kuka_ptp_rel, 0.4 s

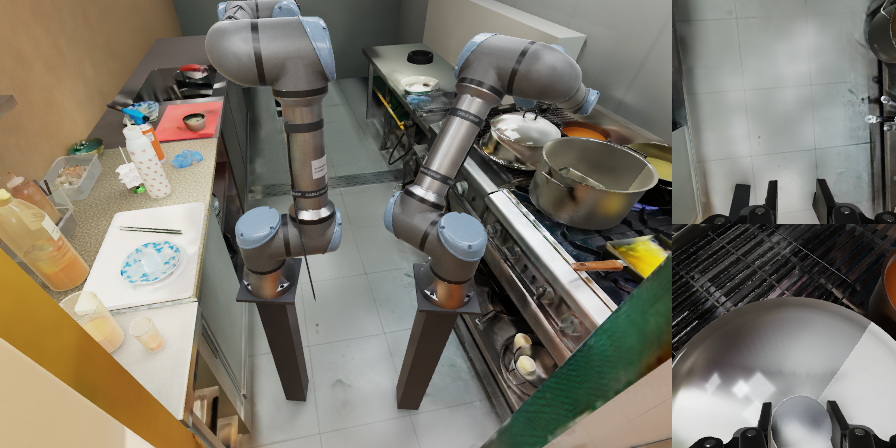R joints 49 -54 79 -145 -84 -10, 733 -665 178, 45 -25 -86, -49 -87 0, 41. L joints -77 -101 -82 -88 84 2, 591 217 310, 2 -11 -99, 18 -98 11, 29. Camera -593 0 800, 72 7 -69, 7 -100 -2

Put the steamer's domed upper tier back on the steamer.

R: PTP_REL {A1 0.01, A2 -0.04, A3 0.06, A4 -0.02, A5 0.00, A6 0.00}
R: GRIP(0.5)
L: GRIP(29.9)
